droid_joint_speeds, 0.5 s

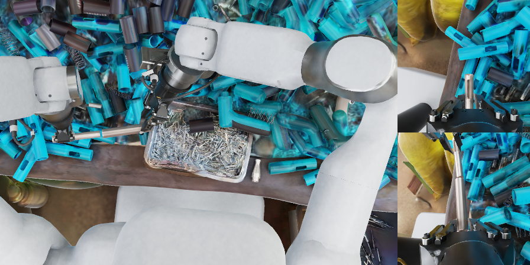R joints 39 77 -98 89 82 -24 -45, 303 120 107, -46 41 -79, 89 21 -41, 21. L joints 100 63 -33 -125 100 -27 -24, 264 283 116, -16 9 -98, 96 24 -14, 17. Camera 115 -30 1260, 16 1 -99, 9 -100 0

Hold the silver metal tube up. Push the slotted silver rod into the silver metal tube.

[0.00, 0.00, 0.00, 0.00, 0.00, 0.00, 0.00, 1.00, 0.01, 0.09, -0.01, 0.00, -0.09, 0.04, 0.02, 1.00]
